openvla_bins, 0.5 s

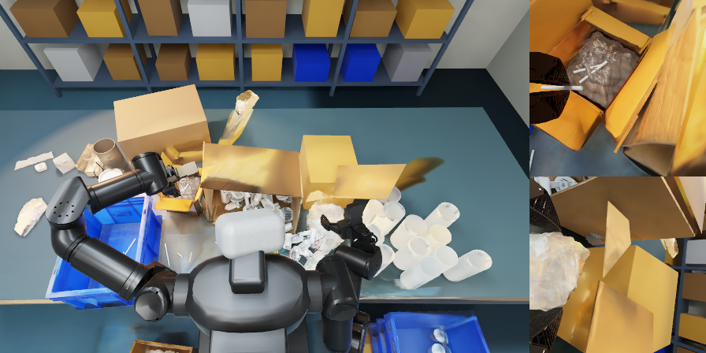R 282 144 1241, -23 -34 91, 96 -25 14, 92. L -368 64 1271, 0 28 96, 39 89 -26, 4. Camera 1315, 2 -57 -82

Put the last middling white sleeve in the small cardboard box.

128 128 128 128 128 128 255 130 117 191 129 135 76 0
